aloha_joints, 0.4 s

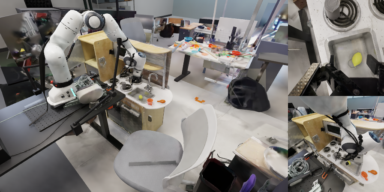R joints -16 43 -7 -110 39 141 46, 545 -178 131, 5 35 -94, 98 -18 -1, 68. Camera -317 -1081 903, 60 54 -60, 67 -74 1
[-0.283, 0.756, -0.126, -1.926, 0.677, 2.464, 0.802, 0.78]

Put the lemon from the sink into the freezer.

[-0.337, 0.936, -0.094, -1.784, 0.787, 2.554, 0.832, 0.78]
